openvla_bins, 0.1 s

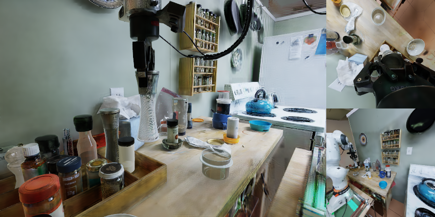R -45 -65 445, 1 98 19, -12 19 -97, 63. Camera 301, 0 -98 -19

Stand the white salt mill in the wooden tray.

127 130 127 128 128 128 64
